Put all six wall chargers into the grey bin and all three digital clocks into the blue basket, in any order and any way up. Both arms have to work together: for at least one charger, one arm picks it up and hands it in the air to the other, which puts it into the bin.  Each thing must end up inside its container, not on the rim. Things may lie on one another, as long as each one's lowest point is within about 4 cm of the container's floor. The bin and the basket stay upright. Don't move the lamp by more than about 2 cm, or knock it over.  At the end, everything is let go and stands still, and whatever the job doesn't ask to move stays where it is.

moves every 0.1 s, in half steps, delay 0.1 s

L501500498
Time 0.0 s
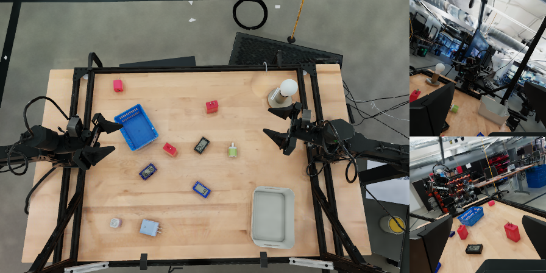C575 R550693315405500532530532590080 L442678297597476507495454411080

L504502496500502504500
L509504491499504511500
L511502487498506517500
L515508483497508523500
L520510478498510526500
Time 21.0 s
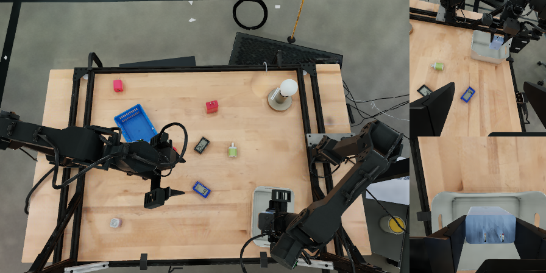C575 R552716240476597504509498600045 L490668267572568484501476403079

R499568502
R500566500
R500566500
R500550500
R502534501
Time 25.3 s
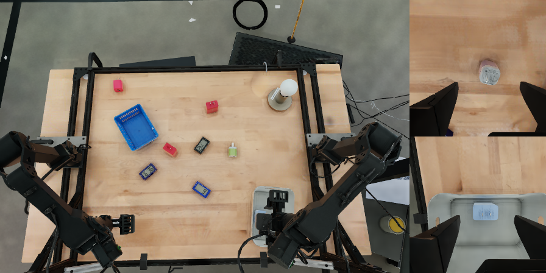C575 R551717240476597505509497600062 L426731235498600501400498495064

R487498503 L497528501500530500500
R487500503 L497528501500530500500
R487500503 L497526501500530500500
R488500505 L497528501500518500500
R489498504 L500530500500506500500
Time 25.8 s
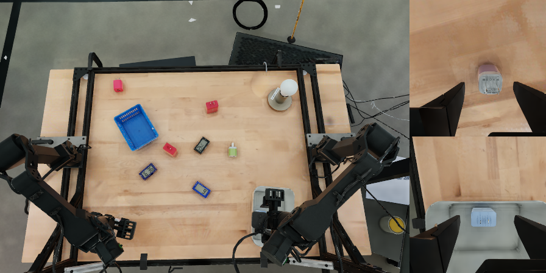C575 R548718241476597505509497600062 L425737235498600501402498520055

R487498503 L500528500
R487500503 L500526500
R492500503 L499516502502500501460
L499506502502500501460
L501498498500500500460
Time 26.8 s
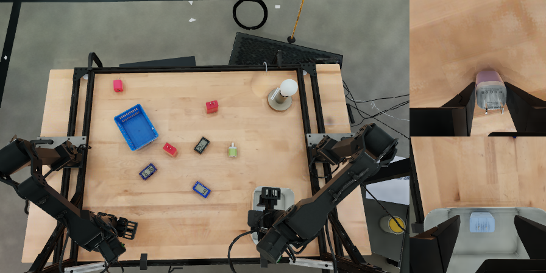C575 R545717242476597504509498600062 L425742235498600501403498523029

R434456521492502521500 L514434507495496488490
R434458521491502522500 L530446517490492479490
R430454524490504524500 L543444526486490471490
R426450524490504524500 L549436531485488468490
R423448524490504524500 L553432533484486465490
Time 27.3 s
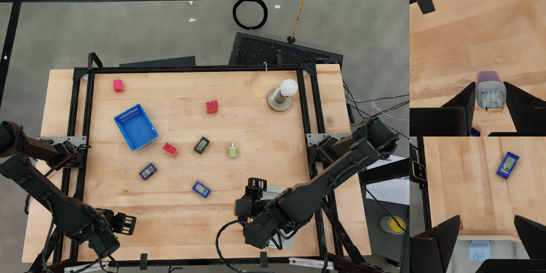C575 R529707247459591498511507599062 L431727239513599494402514517029

R423448524490502524500 L550432534484488465490
R425450525490502524500 L550430534484488465490
R426448524489502526500 L551430532484488465490
R423450524489504526500 L551430532484488465490
R423450524490504524500 L551430532484488465490
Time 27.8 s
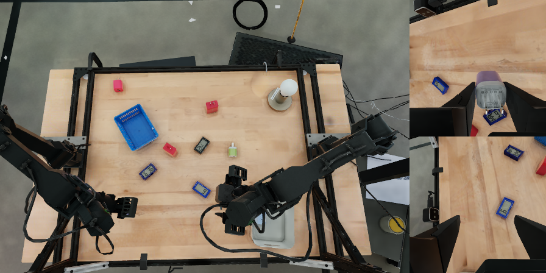C575 R512696252443582492511517598062 L443712246540590484409541503029

R425450525492504525500 L550430534482488464490
R425450525492502525500 L550430534482486464490
R426450524490502524500 L550432534484486465490
R425450525491504522500 L549430531484488465490
R426450524490504524500 L548430533484488465490
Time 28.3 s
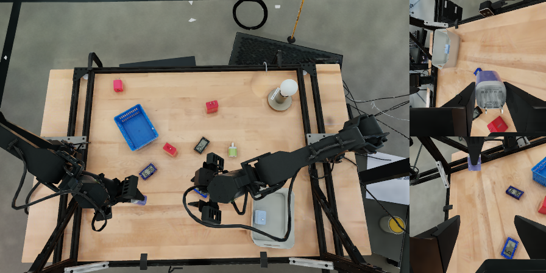C575 R491683259425565488509528596062 L458693255569569478428568484029

R425450525490504524500 L550428534484488465490
R441460520493502519500 L540444527486490473490
R456468516495502515500 L529458519490492479490
R477484506498500508500 L513480509496496489490
R492496503 L504494504
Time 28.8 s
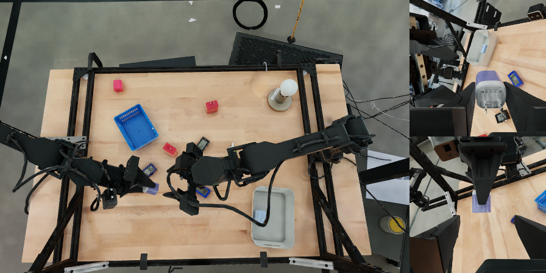C575 R477675264416552486506535594062 L467680261585549478447579471029

hold
hold
hold
hold
R488504496
R480510490
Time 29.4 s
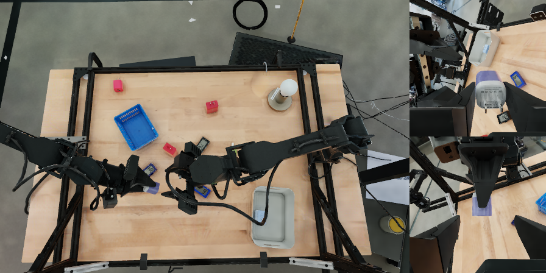C575 R475674264415551486505535593062 L468679261586547478448580470029

R474512489
R480510490
R479508494
R478510496
R473514496
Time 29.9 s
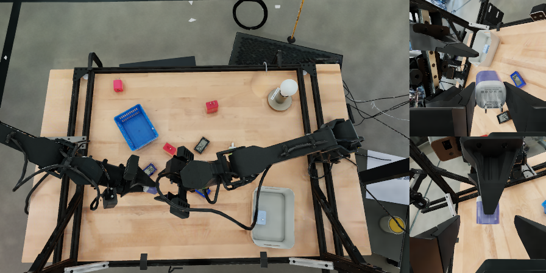C575 R470677262415551485505535594062 L468679261586547478448580470029

R479512498
R481510497
R481508497
R487506500
R494502499500500500460
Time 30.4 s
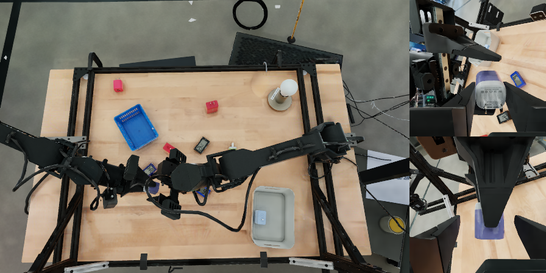C575 R465680261415551486505535594062 L468679261586547478448580470029

R498498499500500500460
R500500500500500500460
R500500500500500500469
R500500500500500500472
R500498500500500500472
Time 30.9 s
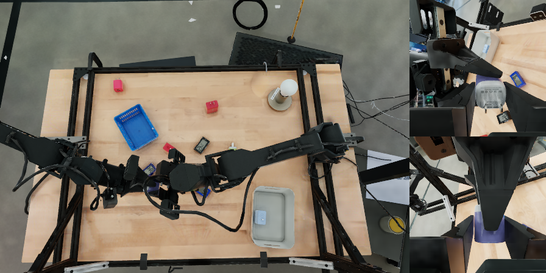C575 R464680261415551486505535594029 L468679261586547478448580470029

R500500500500500500472
L501500498500502500525
L500498500500500500525
L500498500500500500522
L500500500500500500505
hold
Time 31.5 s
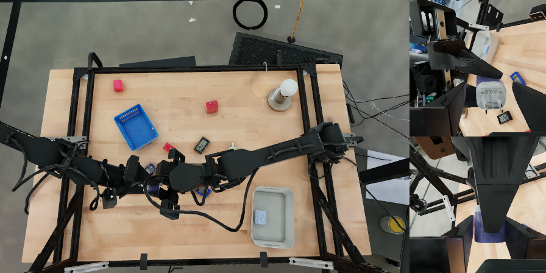C575 R464680261415551486505535594029 L468679261585547478448580470053

hold
hold
R514492503 L487492503500500500513
R527484504 L475484505500500500513
R538472508 L460474509500500500508
R545468509 L454468513
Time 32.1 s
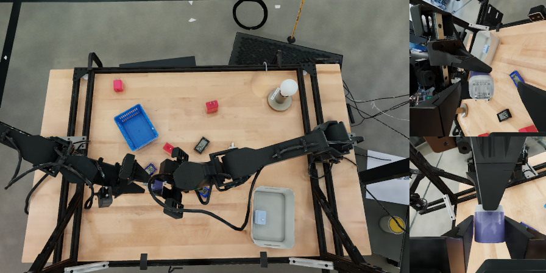C575 R468678262415551486505535594029 L465676262585547478448580471065

R530480506 L471478508
R510494503 L490492502
hold
hold
hold
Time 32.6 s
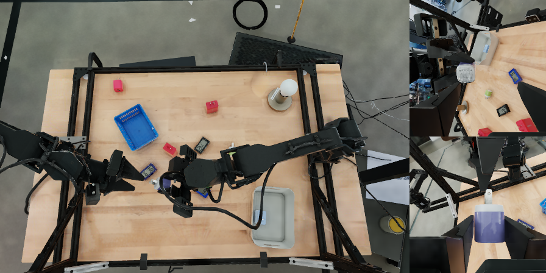C575 R473675263415551485505535594029 L460673263586547478448580471065

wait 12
R505504498501498498490
R517518488510492494490
R534536477520484487490
R552552468529474483490
R570562463536466477490
R587574460542456474490
R603580459547448472490
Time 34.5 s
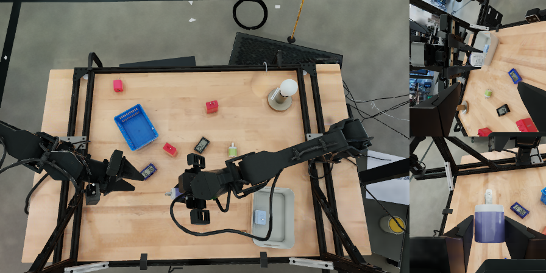C575 R485686256427566482489514598029 L460673263585547478448580471065

R615584465548444470490
R628582472549438468490
R637578481547432468490
R640570491545430468490
R640564500543430468490
